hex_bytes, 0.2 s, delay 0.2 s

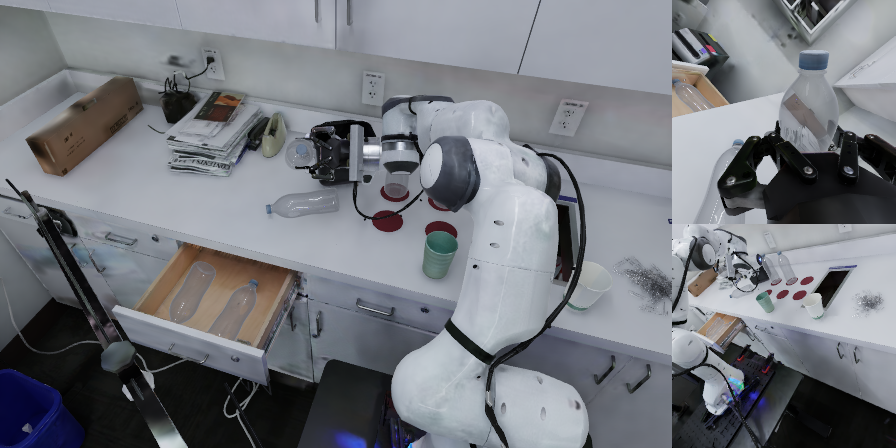R -101 673 949, -100 5 7, 1 -75 66, 69. Camera 893, 0 70 71, 100 0 0

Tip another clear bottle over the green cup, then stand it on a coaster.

9087F657F8278454B9A94
